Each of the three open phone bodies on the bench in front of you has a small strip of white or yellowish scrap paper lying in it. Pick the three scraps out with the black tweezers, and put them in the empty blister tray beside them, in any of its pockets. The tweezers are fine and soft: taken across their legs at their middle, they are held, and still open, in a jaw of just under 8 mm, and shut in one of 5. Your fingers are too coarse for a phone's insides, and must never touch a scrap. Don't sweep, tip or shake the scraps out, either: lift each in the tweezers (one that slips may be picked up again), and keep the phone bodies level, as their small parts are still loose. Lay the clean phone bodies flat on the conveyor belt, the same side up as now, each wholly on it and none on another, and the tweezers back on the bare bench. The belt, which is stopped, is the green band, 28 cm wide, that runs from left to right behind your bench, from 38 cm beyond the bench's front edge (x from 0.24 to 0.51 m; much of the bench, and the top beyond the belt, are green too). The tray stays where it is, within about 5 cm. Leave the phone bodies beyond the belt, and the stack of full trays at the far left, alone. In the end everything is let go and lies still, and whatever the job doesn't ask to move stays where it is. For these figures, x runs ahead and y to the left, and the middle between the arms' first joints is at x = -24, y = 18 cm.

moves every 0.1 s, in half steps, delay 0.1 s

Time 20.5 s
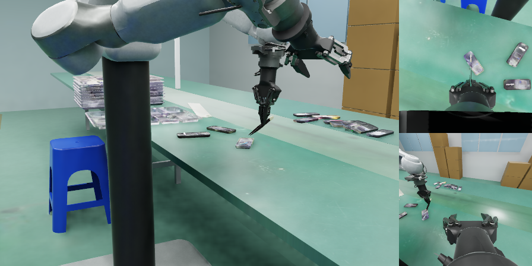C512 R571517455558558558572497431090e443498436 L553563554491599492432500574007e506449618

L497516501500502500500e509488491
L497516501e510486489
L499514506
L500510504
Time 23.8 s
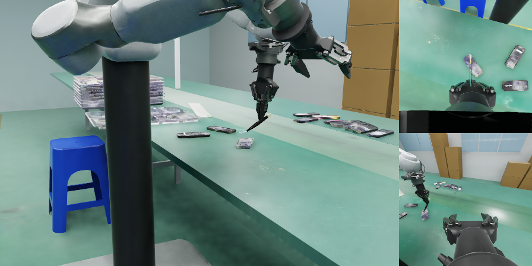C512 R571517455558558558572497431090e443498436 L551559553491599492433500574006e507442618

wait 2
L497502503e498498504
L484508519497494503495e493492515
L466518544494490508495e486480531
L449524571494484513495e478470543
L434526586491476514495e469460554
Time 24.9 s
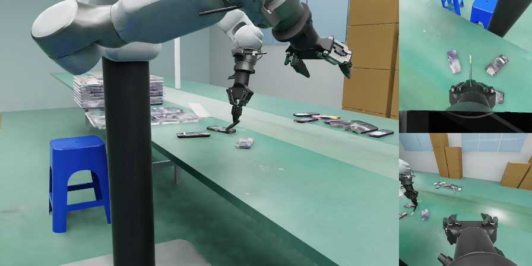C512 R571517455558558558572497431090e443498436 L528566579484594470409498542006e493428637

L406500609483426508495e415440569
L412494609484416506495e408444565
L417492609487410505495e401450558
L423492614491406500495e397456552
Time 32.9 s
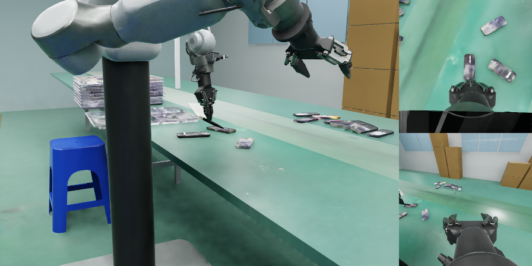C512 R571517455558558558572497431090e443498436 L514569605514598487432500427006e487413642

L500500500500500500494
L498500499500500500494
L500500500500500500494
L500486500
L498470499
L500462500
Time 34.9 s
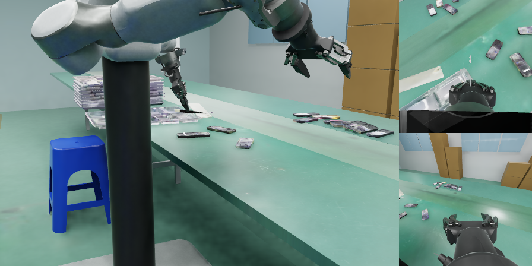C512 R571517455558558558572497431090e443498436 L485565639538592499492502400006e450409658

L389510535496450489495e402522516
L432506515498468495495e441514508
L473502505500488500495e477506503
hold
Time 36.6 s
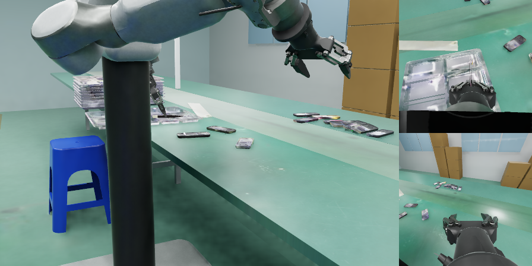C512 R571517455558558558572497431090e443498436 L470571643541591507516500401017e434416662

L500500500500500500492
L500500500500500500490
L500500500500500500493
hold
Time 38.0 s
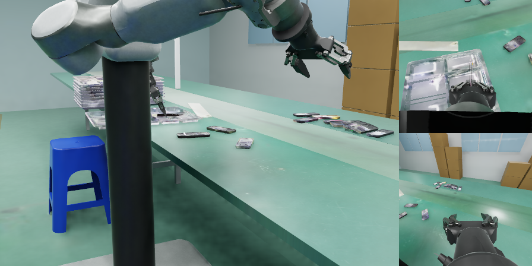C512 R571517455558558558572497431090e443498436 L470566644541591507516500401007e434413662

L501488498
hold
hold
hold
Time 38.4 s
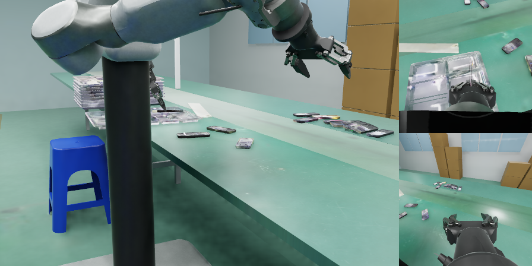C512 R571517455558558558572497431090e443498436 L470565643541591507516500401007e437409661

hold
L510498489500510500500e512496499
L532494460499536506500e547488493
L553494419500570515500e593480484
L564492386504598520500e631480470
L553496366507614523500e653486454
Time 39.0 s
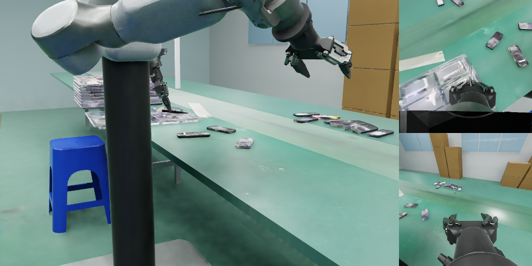C512 R571517455558558558572497431090e443498436 L478564629531595491469501405007e453407657

L539502359511620523500e659498437
L531504367514618517500e651512426
L524504377512604512500e628518423
L521504402511578505500e596520434
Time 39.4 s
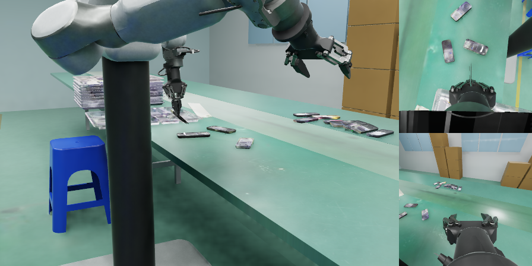C512 R571517455558558558572497431090e443498436 L485564603506599486408500461007e480407645

L512504435506548501500e557518458
L502502468500518500500e521508483
L499500493
hold
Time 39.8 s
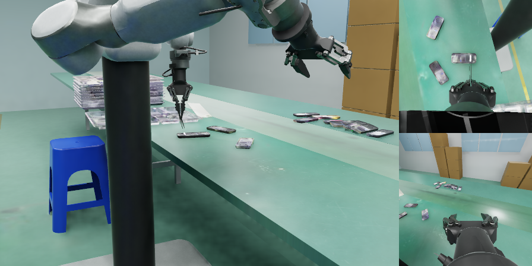C512 R571517455558558558572497431090e443498436 L486565595503599488402500480007e490409638

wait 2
L499508497
L500512496
L501514494
L504510495
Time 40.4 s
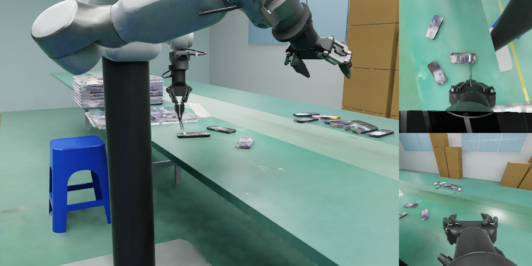C512 R571517455558558558572497431090e443498436 L486566595502599488402500480007e491411638

L503508495
L504510495
L504508491
L506504492
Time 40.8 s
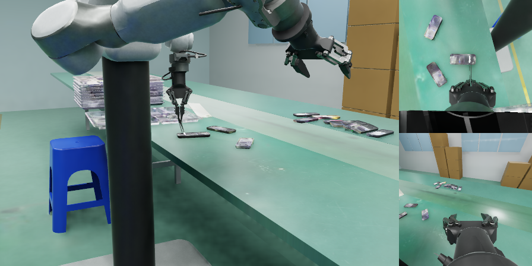C512 R571517455558558558572497431090e443498436 L486568594502599488402500480007e491412638

L505502494
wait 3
L504500502
L505500504500504500500
L504500502
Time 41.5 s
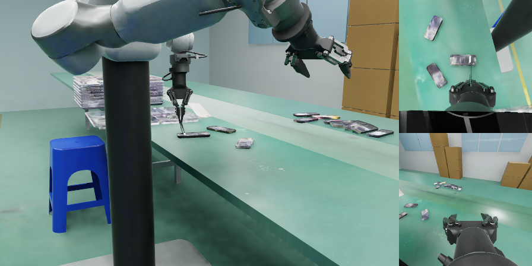C512 R571517455558558558572497431090e443498436 L487568593502599487402500482007e492413637

L503500499
L500500496
L502500492
L501500494
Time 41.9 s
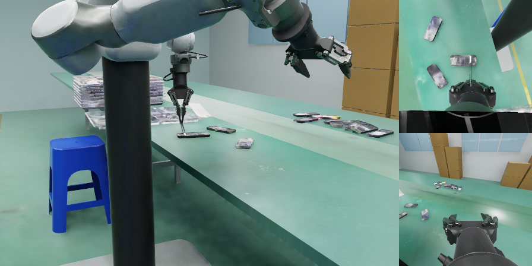C512 R571517455558558558572497431090e443498436 L487568592502599488402500482007e492413637

Le494504508
Le494504508
hold
hold
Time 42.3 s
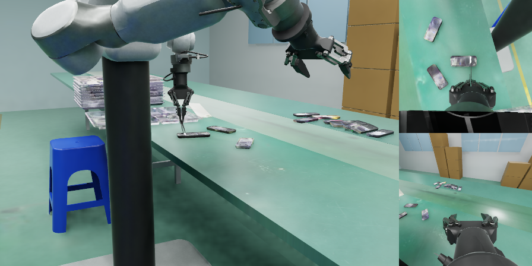C512 R571517455558558558572497431090e443498436 L487568592502599488402500482007e492414637

hold
L498500499500500500493
L498500499500498500493
L498500499500500500494
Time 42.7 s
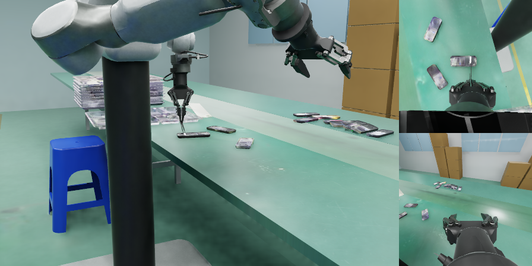C512 R571517455558558558572497431090e443498436 L487568592502599488402500482006e492413637

L500500500500500500494
L500500500500500500494
L500484500
L500470500
L501464503
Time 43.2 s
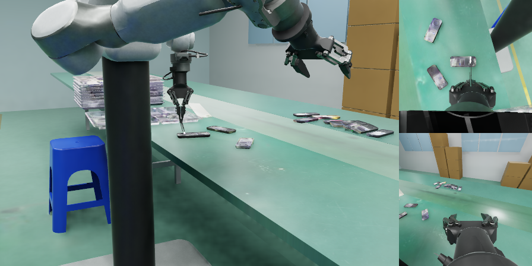C512 R571517455558558558572497431090e443498436 L487565591502599487402500482006e491411638

L499464502
L498478504
L498492504
L498500504
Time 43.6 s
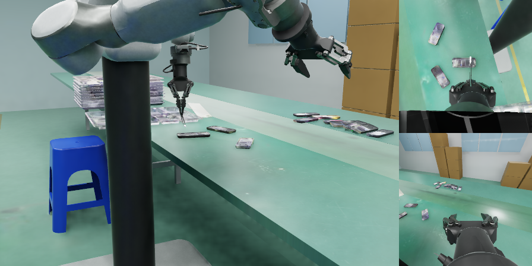C512 R571517455558558558572497431090e443498436 L487561591502599487402500482006e489406638

hold
L500500504
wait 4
L500500509500492500494e493498506
L496502531497474501495e471496524
L494506561492450498494e441492546
L491508591489428495494e415490560
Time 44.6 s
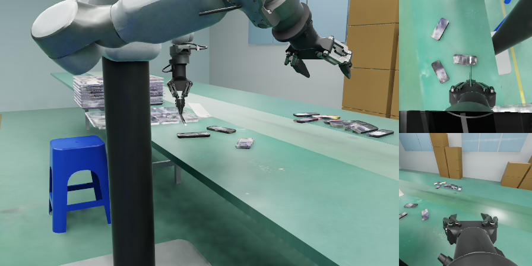C512 R571517455558558558572497431090e443498436 L486561597505599485407499463006e481406643

L486508612488412492494e390494566
L479510627489402486494e373500565
L470512636489398482494e366508557
L454514637491400481494e364516547
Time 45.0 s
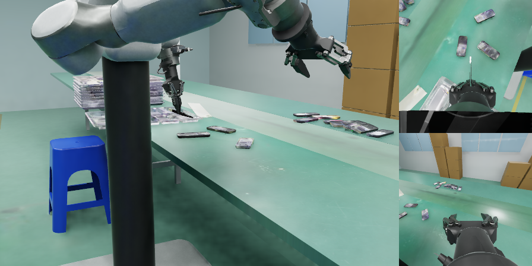C512 R571517455558558558572497431090e443498436 L483563622526595485454498411006e458406655

L441516632498408481494e372522533
L434516610500420485494e391524522
L437516583501440489494e417522512
L459510550502466492494e451514506
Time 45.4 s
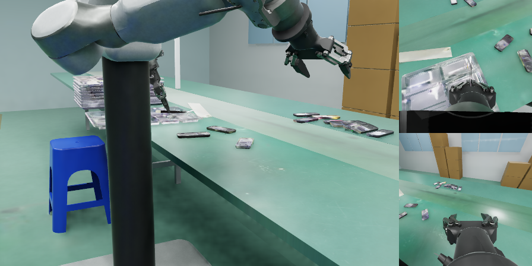C512 R571517455558558558572497431090e443498436 L471566644541591504511499401006e437410661

L484504521503488497494e482506501
L500500504
L504498500
L503498497
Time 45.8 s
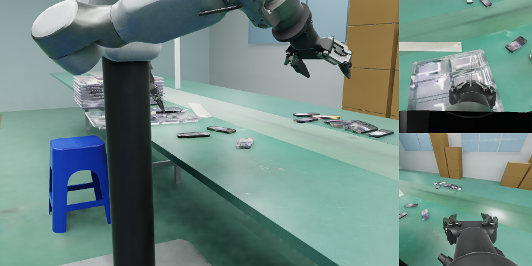C512 R571517455558558558572497431090e443498436 L468567647541591507516500401006e432411662

hold
hold
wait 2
L502506501
L502512501
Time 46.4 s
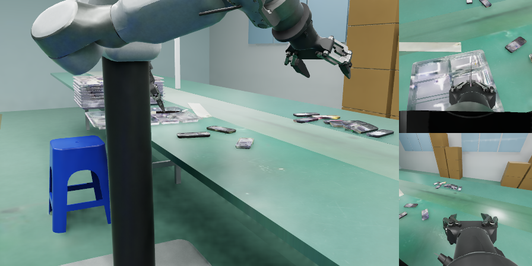C512 R571517455558558558572497431090e443498436 L469567647542591507516500401006e432412662

L499514502
L497512501
L499512502
L497514501
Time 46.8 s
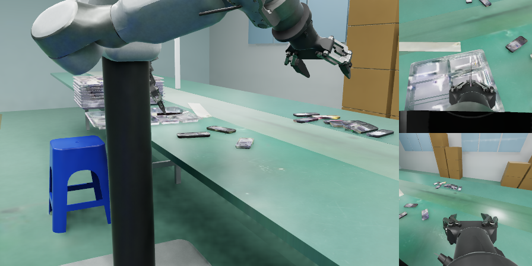C512 R571517455558558558572497431090e443498436 L469569647542591507516500401006e432414662

L497512501
L497506501500498500514
L497502503
hold
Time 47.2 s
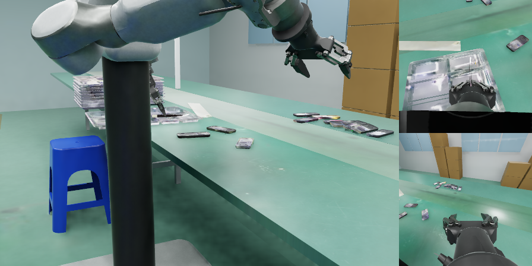C512 R571517455558558558572497431090e443498436 L469570647542591507516500401016e431415662

L497502501499500502492
L497502501499500502489
L499500502500500500493
hold
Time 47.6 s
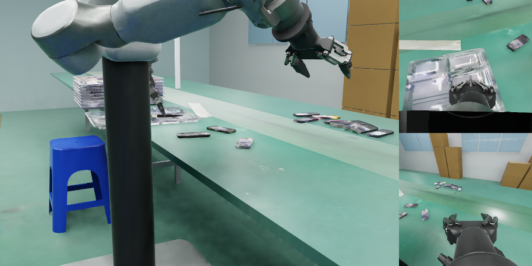C512 R571517455558558558572497431090e443498436 L469571647541591507516500401007e431415662

hold
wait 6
L500476500
L500452500
L503466497
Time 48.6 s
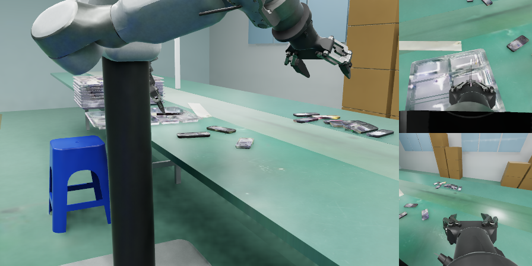C512 R571517455558558558572497431090e443498436 L469566648542591507516500401007e432412662

L500490496
L498500495
hold
hold
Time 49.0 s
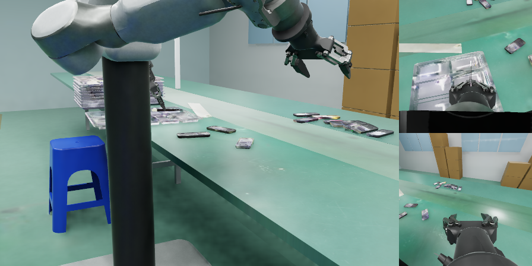C512 R571517455558558558572497431090e443498436 L469565647541591507516500401007e435409661

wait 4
L514500502501506498500e509498500
L554498507502526496500e534496498
L603496506503552495500e569494494
L645498496504570495500e596500487
L663506472503580497500e614510482
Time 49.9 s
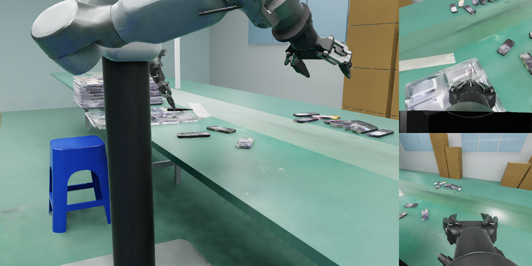C512 R571517455558558558572497431090e443498436 L487564645543590493483500402007e446409659

L668510446501582498500e620522474
L654514424502578501500e614532469
L632516414502566501500e599536467
L600514421500550500500e578534470
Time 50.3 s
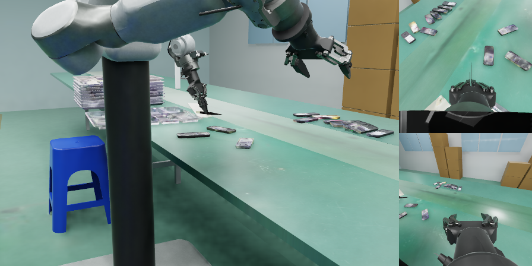C512 R571517455558558558572497431090e443498436 L518567629532590470432500427007e466413654

L558512450500530500500e547524480
L523506484502510501500e517512492
L502504501
hold
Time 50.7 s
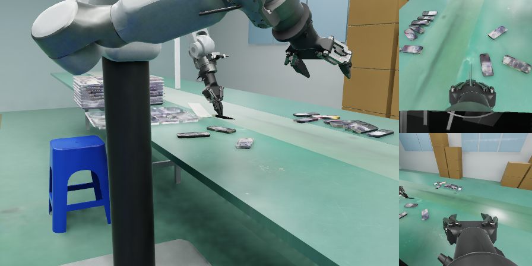C512 R571517455558558558572497431090e443498436 L525568623528590467423500436007e475417651

hold
hold
L499514502
L499528502
L500534500
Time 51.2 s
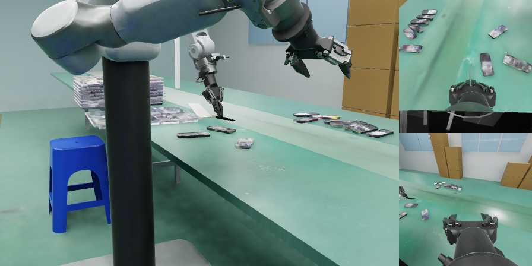C512 R571517455558558558572497431090e443498436 L525571623528590467423500436007e475419651

L502532501
L504518502500500500518
L504506502500500500518
L504500500498502499512
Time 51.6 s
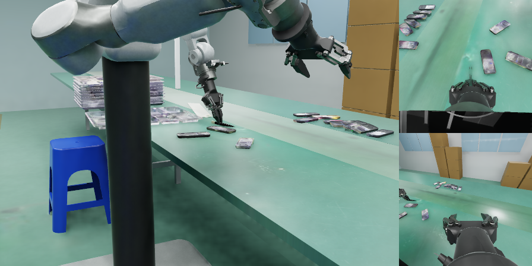C512 R571517455558558558572497431090e443498436 L525575623528590467424500436022e476423651

hold
hold
hold
hold
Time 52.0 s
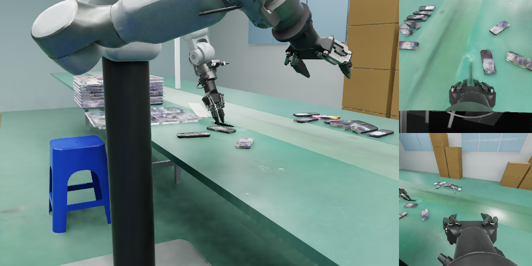C512 R571517455558558558572497431090e443498436 L525575623528590466423500436024e476422651

L501484498500500500540
L501470498500500500540
L499464502500500500535
L496466505502500501516
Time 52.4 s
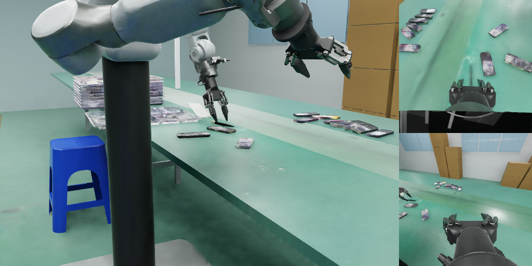C512 R571517455558558558572497431090e443498436 L526570623528590466423500436065e475419651

L497466503502500501506
L497464501
L495478502
L495494502
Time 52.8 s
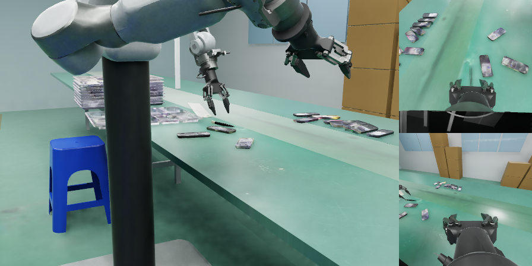C512 R571517455558558558572497431090e443498436 L526564623528590466423500436070e473414651

L495500502
L497500503
L497500503
L497500503
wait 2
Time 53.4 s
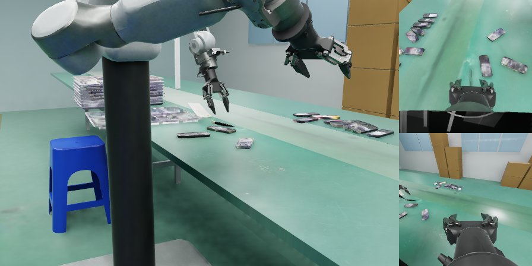C512 R571517455558558558572497431090e443498436 L525564623528590467423500436070e474414651

L505502485500506500500e508506497
L520510439499526502500e531518486
L540516375497550503500e563538468
L553520324495566502500e585554449
